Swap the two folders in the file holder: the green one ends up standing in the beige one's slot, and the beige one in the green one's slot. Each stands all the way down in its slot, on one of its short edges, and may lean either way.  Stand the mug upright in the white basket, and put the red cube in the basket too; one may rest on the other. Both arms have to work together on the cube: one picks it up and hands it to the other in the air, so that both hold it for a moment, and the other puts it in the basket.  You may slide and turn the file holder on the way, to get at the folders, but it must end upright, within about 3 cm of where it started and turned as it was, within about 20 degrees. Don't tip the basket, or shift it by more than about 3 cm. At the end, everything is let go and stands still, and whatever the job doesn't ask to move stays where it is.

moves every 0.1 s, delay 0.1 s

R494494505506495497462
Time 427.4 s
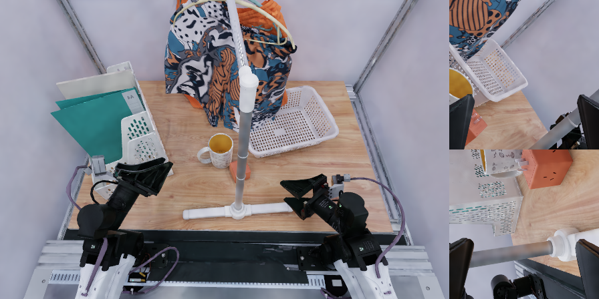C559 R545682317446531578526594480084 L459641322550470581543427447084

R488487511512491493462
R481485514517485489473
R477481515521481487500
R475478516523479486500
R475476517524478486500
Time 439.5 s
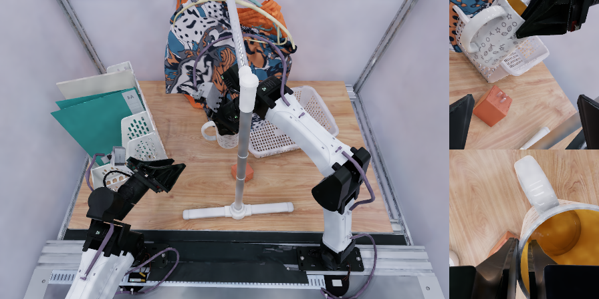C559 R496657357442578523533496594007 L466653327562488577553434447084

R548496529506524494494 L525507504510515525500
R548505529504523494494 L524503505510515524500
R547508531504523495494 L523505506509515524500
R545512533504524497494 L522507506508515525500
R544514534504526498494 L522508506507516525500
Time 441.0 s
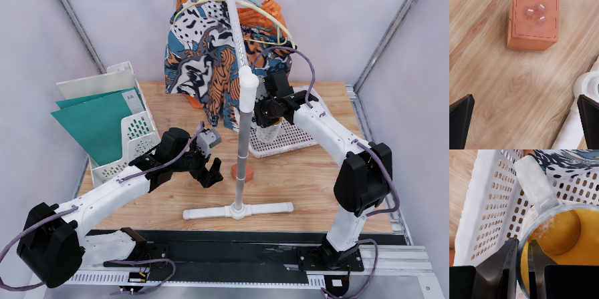C559 R528678379467578554584497555007 L492682336572560535553484417084

R511522509502507497494 L512507508504511516500
R512519508501507497494 L511503507504509513500
R512518507501507497494 L510499507504508510500
R513519506500507496494 L514496509503508509500
R513518505499507496494 L512494507503506506500
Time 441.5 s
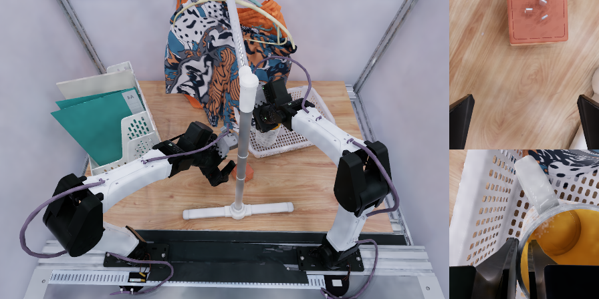C559 R528684379467577554584498554007 L497688338562574527545494411084

R513514506499507496494 L510494505503505504500
R513512506500507496494 L509493504503504503500
R513512506500506496494 L511492506503505502500
R513513506500506496494 L513491507503505501500
R513512506499506496494 L513491507502505501500
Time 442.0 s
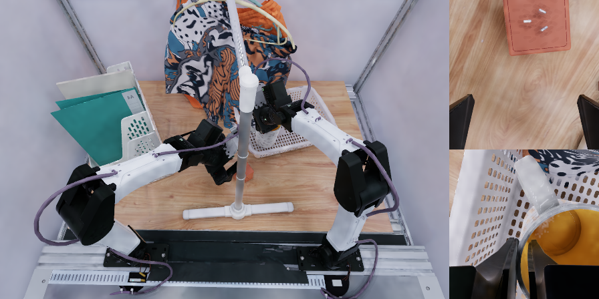C559 R528685379468577555585498553007 L500690340558578524542497409084

R512511505499506496494 L512490506502504501500
R509510504499505497494 L510489504502503500500
R505509502499503497494 L507489503503503499500
R502509500 L505489502503502499500
R500506499 L505489502503502498500
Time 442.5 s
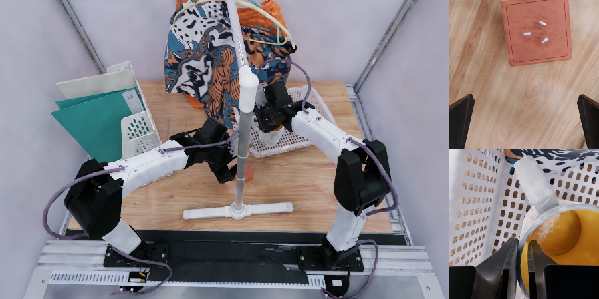C559 R532687381473578557587495548007 L502691341557579523540498408084

R499503499499499500529 L505489502503502498500
R498501499499499500529 L505489502502502498500
R498502498499499500525 L505489502502502498500
R500504494497499500500 L504490502502502498500
R500505493496499499500 L503493500
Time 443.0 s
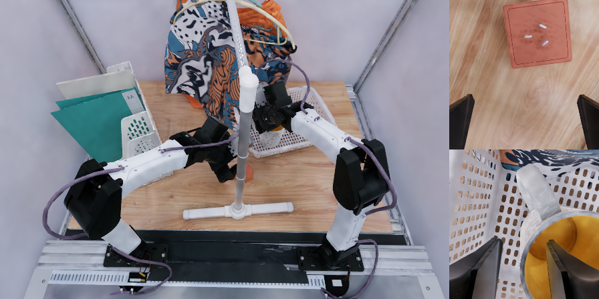C559 R532687382474576559588494548035 L503689342557579524539499408084

R500505493496499499500 L501497499
R500505493496499500500 L501497498
R500504494497499500500 L501497499
R499503495 L501497499
R499502497 L501497499
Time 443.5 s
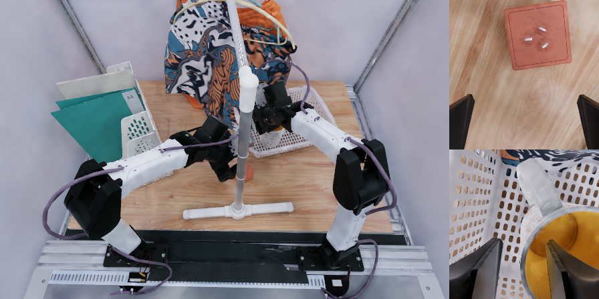C559 R532687381474578558588494548035 L503689342557578523538500408084

R499502498 L501497500
R499501498 L500497500
L500498500
hold
hold
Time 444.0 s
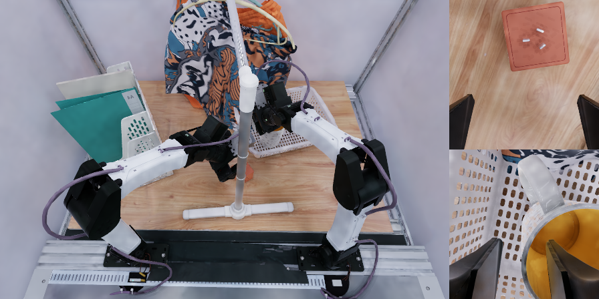C559 R532688381474578557588494548035 L503688341558578523538499407084

hold
hold
hold
R504495492497500498500
R507489485494500497500
R508473484494500497500
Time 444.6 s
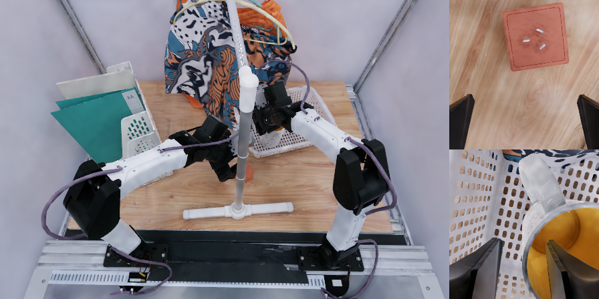C559 R532688380474579555587495548035 L503688341558578523538499407084

R506456489
R504449493501500500500
R510448494503502501500 L509505504501493499500
R517449492503503501500 L518510508502486498500
R516459494503503501500 L517510509502486498500
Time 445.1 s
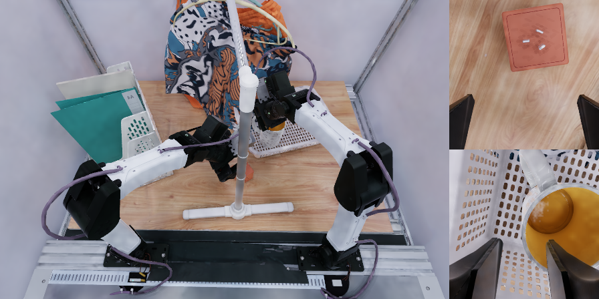C559 R534677377476582552587495548035 L504688341559577524539500408084

R526461495503506501500 L521523509501487499500
R534465493502508501500 L521536509499489501500
R538466492502509501500 L524543506498490502500
R540462494503509501500 L519545504498492503500
R538461494504509501500 L512542505498493503500
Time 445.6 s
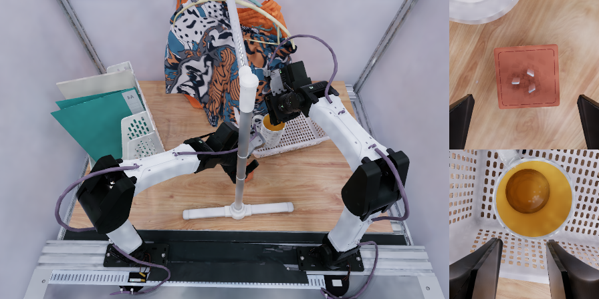C559 R544668376480582554591495541035 L514693342558576530546500411084

R532463496505508501500 L505536508498494502500
R528467497505507501500 L501535506498495503500
R518475498504504501500 L498529503498495503500
R510480498504502501500 L496524502498496503500
R505484498503501501500 L495520501498496503500
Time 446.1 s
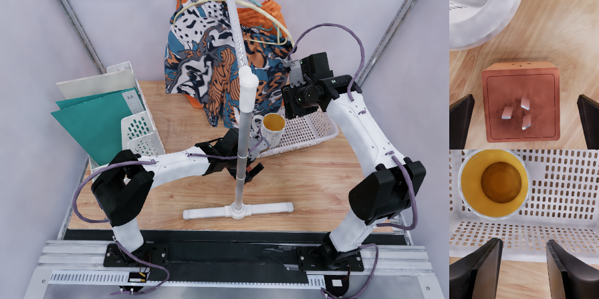C559 R554660375484580558594495533035 L517700343557576531548500412084

R503485498503500501500 L495519501498496503500
R503485498503500501500 L495519500498496503500
R503484499504501501500 L495519500498496503500
R503485500504501500500 L495518500498496503460
R503489500503501500500 L496512500498497503460
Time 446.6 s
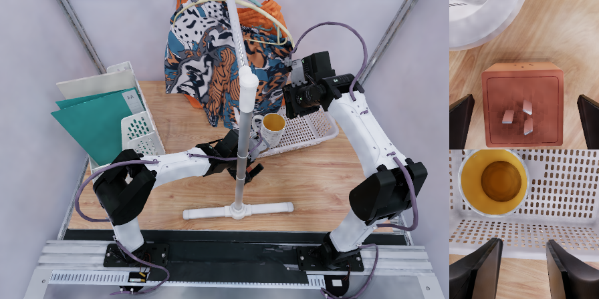C559 R554659375484580558594495533035 L517703344556577531549500413078

R502494501 L498504501500499501460
R502501501 L499502500500500501460
R501504500 L499502500500500501460
R501504500 L499502500500500501460
R500504501 L494496495497500503490
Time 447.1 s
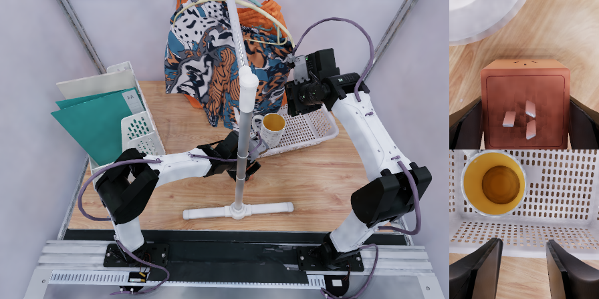C559 R554656375483578560594495533035 L516704344554578532551500414061

R500504501 L489490490495500506490
R500504501 L489475491495500506490
R500504501 L490462492496500505490
R500504501 L494453494498501502490
R500503501 L500453498
R500503501 L505449502503501495490
